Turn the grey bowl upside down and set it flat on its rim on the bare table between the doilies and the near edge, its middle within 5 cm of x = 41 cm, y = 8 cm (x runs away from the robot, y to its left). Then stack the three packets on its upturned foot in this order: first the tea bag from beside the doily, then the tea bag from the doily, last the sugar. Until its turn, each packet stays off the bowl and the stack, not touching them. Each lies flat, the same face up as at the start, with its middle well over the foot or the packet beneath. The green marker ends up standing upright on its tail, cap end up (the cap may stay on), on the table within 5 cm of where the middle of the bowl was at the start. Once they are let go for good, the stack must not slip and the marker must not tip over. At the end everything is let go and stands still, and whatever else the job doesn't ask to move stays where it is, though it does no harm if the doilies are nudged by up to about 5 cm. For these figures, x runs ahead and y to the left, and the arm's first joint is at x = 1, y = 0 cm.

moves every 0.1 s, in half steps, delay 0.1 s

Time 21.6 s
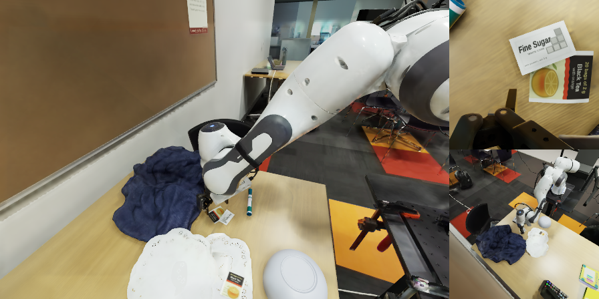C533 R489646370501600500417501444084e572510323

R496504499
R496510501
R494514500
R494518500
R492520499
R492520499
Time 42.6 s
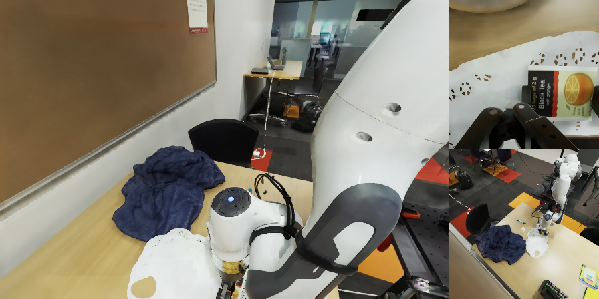C533 R502651308502600500463501407060e570494297

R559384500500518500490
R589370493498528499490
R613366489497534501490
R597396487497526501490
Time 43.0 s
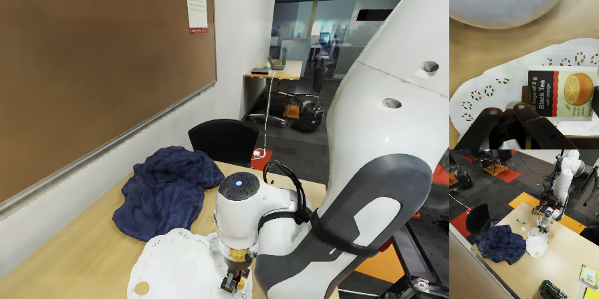C533 R507642310503600501455502411060e574486296

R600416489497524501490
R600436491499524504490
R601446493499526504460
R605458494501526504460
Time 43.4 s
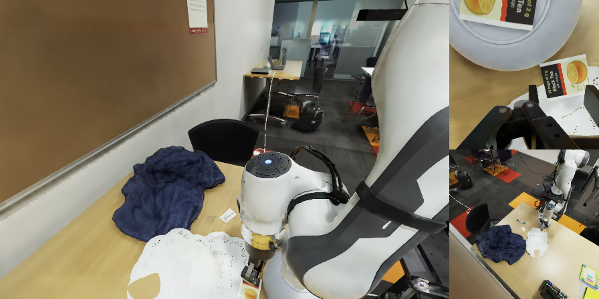C533 R520632310505600500444502417045e580473296

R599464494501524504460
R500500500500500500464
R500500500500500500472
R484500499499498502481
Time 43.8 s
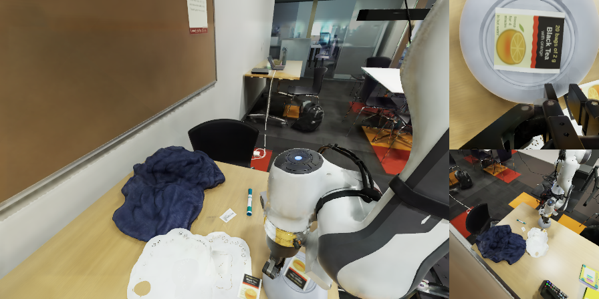C533 R530631310505600500437503422014e583469295

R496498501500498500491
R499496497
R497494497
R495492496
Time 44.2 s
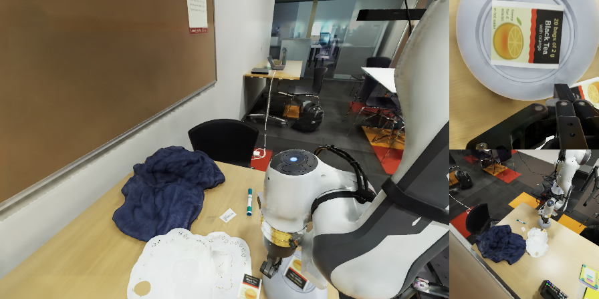C533 R529632311506600500437503422000e583470295

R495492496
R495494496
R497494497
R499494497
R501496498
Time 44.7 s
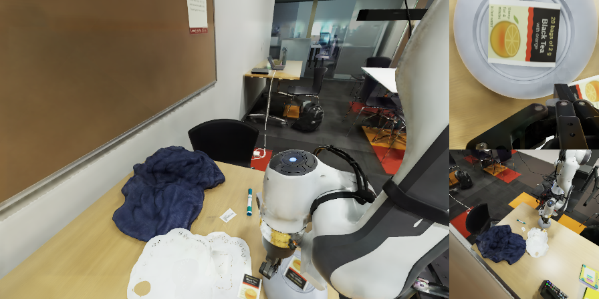C533 R529632310505600500438503422000e583470295

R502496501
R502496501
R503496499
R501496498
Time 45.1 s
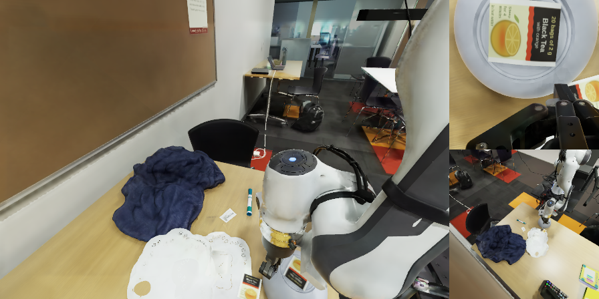C533 R529632310505600500438503421000e583470295

R501496498
R501496498
hold
hold
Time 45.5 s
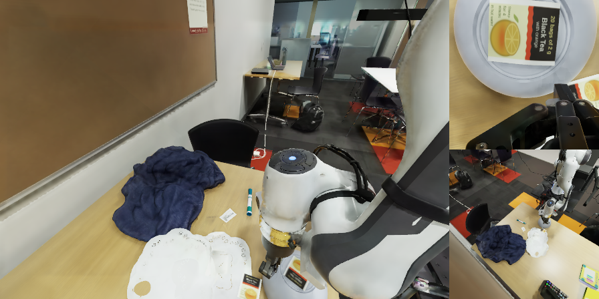C533 R528632310505600500438503422000e583470295

hold
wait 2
R492502498499494502540
R480504496499486502540
R453512489498470506540
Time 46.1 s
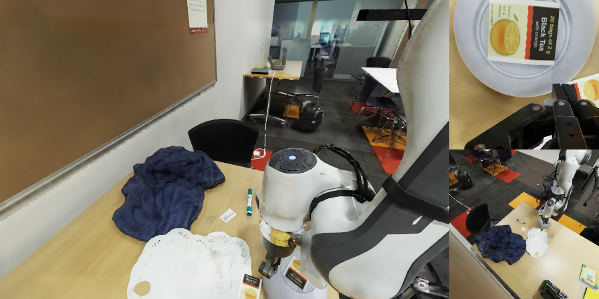C533 R528631310505600500439503421008e583470295

R423520483499456508540
R411536483499450508540
R408554487500450506540
R430576496499462504540
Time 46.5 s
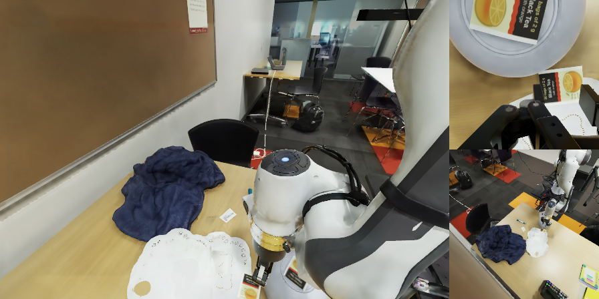C533 R520631307502600500456501410045e582472295

R449590502499474502531
R467586506499486502522
R475576506499492502513
R477554505501494504500
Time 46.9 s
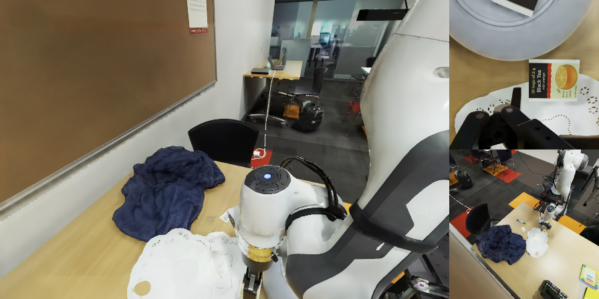C533 R515639306502600499467500406078e577479296

R478536503
R478524503
R480518502
R482518503
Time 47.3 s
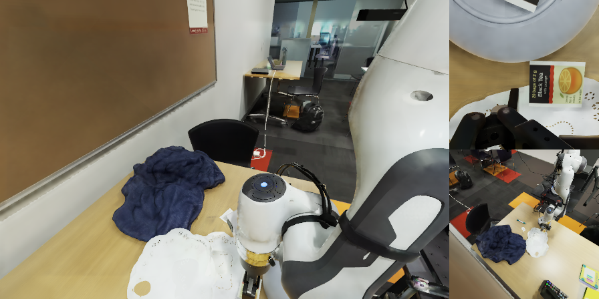C533 R515642307502600500468500405081e575483296

R486518504
R491516503
R495512503
R498504499
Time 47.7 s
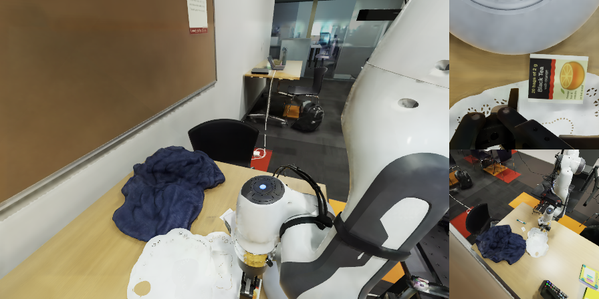C533 R513644307500600500470500405081e574484298

hold
R501496496
R501494498
R503494499
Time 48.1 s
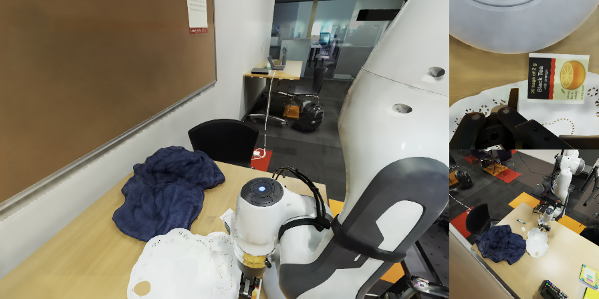C533 R512645307500600500469499405081e574485298

R502494501
R502496501
R502496501
R502496501
R502496501
R502496501
R502496501
R504496499
R504496499
R504498499
R506498502
R506498502
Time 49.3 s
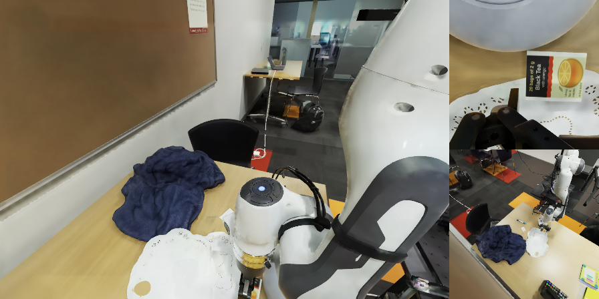C533 R512645307499600500469499405081e574485298

R506498502
R506498502
R504498499
hold
hold
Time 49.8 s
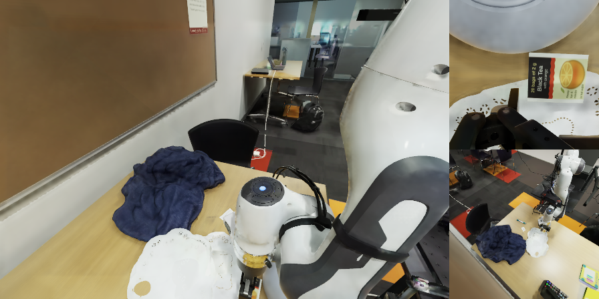C533 R512645307500600500469500405081e574485298

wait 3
R502508501
R502512501500502500500
R504518499
R503522499
R503528499500502500500
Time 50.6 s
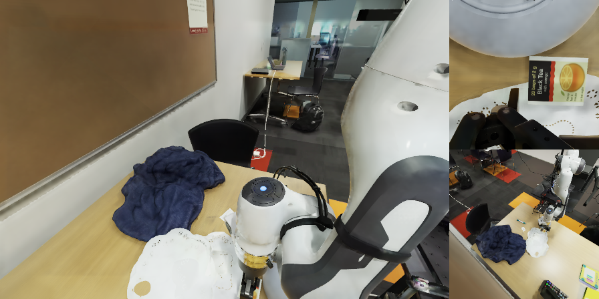C533 R513645307500600500469500405081e574485297

R501530498
R498534499
R496536499
R492536499
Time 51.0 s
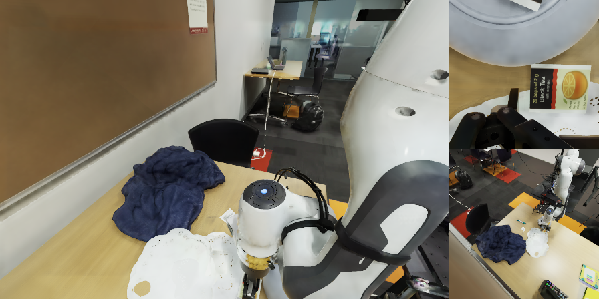C533 R515646307502600500468500405081e574485297

R487536500
R484538499
R479538499500502506500
R477538499500502506500
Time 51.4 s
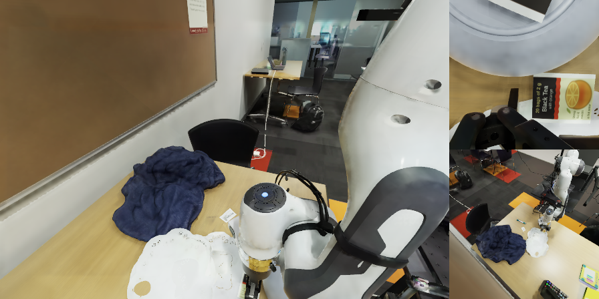C533 R517648307503600500468501405081e573487297

R477538499500502506500
R477538499498502506500
R477538499498502506500
R478538497498502506500
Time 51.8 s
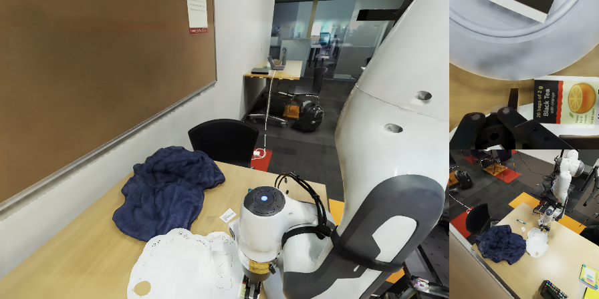C533 R517651307503600500468501405081e572489297

R478538497498502506500
R478538497498502506500
R478536497498502506500
R478536497498502506500
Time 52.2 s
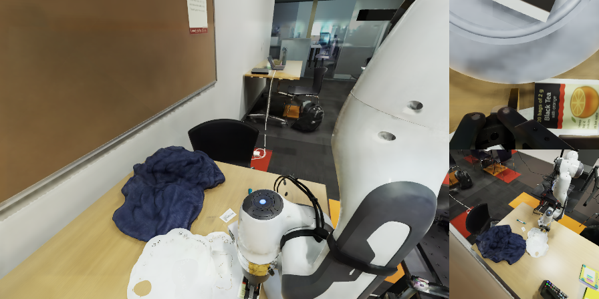C533 R517653307503600500468501405081e572490297

R480534498498502506500
R480534498498502506500
R480534498498502506500
R480534498498502506500
R480534498498502506500
R500500500500500500500
